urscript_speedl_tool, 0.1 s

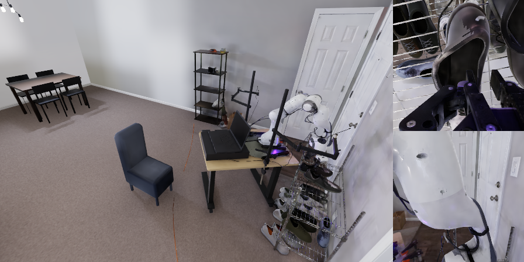R 1168 1249 1322, 18 98 -4, 69 -10 72, 26. Camera 1211, 0 52 85, 100 0 0

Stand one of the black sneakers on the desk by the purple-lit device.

speedl(in_tool([0.004, 0.002, 0.001, 0.04, -0.01, 0.04]), a=5)
rq_move(179)
